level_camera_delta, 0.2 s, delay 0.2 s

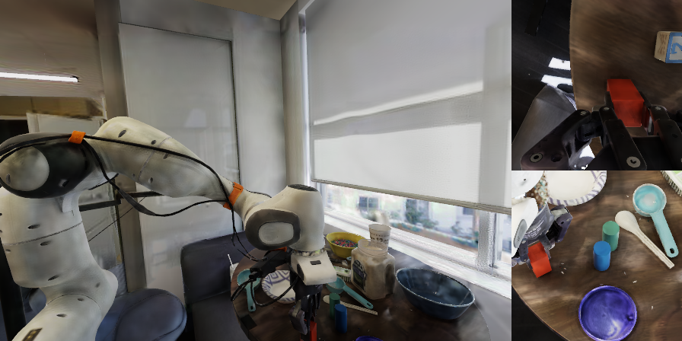R 102 426 452, 1 100 1, 60 -1 80, 30. Camera 471, 0 9 100, 100 5 0

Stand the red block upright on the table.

R501500500500500500524
